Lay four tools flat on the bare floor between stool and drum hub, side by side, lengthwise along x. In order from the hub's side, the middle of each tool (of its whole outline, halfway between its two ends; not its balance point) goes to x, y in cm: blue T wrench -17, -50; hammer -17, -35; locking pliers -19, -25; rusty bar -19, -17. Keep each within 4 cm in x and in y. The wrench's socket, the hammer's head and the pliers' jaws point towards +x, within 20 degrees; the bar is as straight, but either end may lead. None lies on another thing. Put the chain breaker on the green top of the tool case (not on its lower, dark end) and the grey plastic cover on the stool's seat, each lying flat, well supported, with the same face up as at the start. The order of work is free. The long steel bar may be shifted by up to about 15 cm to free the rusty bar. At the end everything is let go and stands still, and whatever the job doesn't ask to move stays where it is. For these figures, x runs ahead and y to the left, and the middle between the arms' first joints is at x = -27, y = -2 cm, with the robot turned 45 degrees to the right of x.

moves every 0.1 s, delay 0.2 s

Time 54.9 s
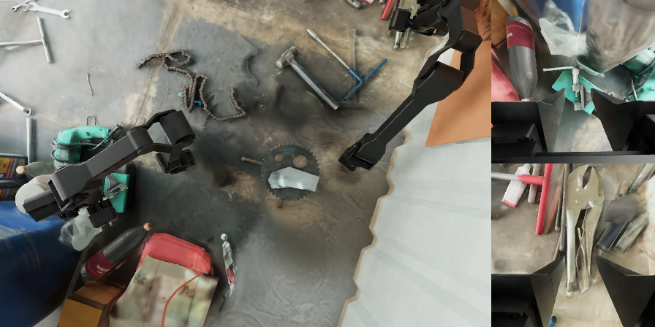C587 R642709382505593535599500483049 L379677229461590479452500588040

R500504499
R500505499500501500500
R500505500
R500506500
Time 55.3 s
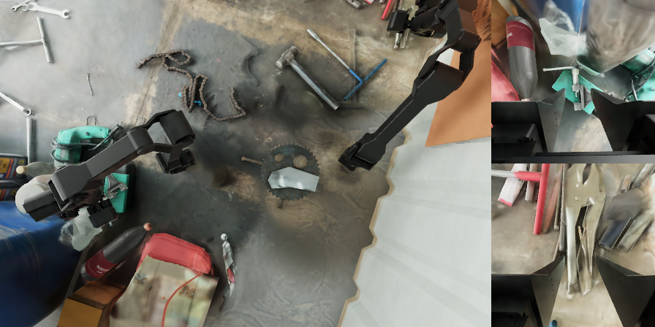C587 R641711382506593535598501482049 L379677229461590479452500588040

R501504500
R500504500
R500505500
R500505500
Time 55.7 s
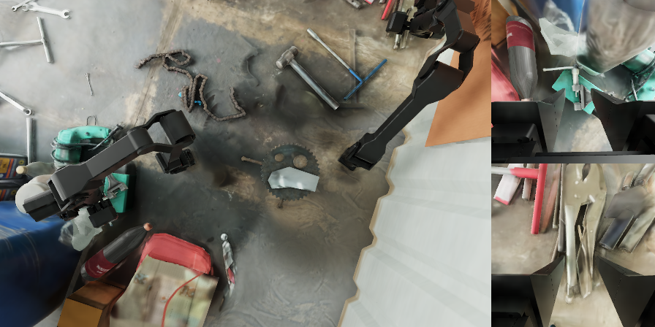C587 R642712382506593535598501482049 L379677229461590479452500588040

R499506500
R499505500
R500504500
R500505500
